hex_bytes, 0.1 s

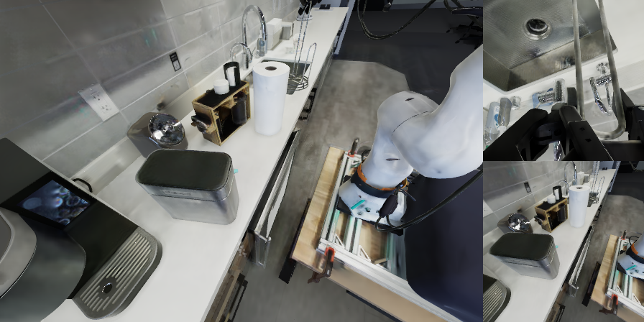R 263 150 965, -33 83 45, -84 -4 -54, 34. Camera 539, -6 76 65, 100 8 0

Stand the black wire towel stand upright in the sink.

7C67E782D7F97F8811FFF
